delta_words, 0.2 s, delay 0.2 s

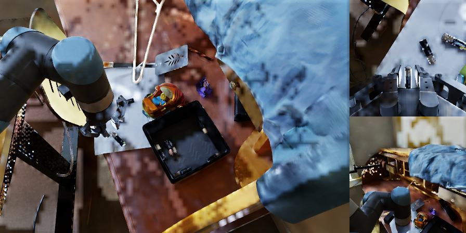R -168 663 306, -1 100 0, 72 0 70, 25. Camera 704, 0 89 46, 100 0 0

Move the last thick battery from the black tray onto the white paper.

R right 77 up 50 near 34 tipnear 1 cw 7 tipright 5 open 33
